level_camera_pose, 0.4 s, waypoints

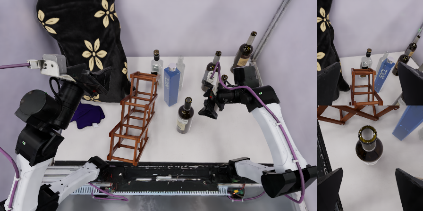R 161 676 391, -78 56 27, 33 1 94, 84. L -198 431 375, 31 -16 94, 92 -19 -33, 84. Camera 968, -2 87 49, 100 3 0
R540669348422556527533501594084 L451608344531484594592481467084

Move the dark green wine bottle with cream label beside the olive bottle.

R534674352421553531536499593084 L451608344531484594592481466084
